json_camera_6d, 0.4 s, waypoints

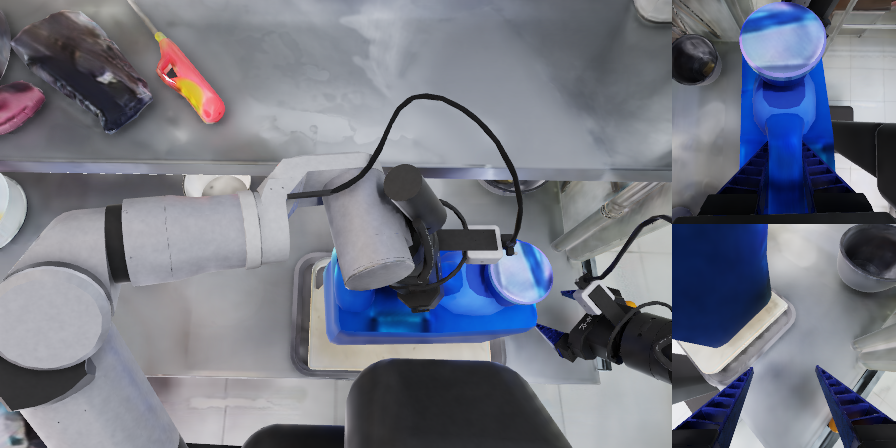R 392 155 845, -45 -16 88, 72 -65 25, 82. L 143 79 681, 47 30 83, 2 94 -35, 36. Camera 957, 0 -35 -94
{"right": {"position": [0.392, 0.155, 0.845], "rotation": [-0.528, -0.745, -0.407, 0.723, -0.646, 0.245], "gripper": 0.082}, "left": {"position": [0.143, 0.079, 0.681], "rotation": [0.884, -0.184, -0.430, 0.023, 0.936, -0.352], "gripper": 0.036}}

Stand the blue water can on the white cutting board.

{"right": {"position": [0.392, 0.155, 0.845], "rotation": [-0.528, -0.745, -0.407, 0.723, -0.646, 0.246], "gripper": 0.080}, "left": {"position": [0.136, 0.090, 0.699], "rotation": [0.886, -0.181, -0.427, 0.020, 0.935, -0.355], "gripper": 0.000}}
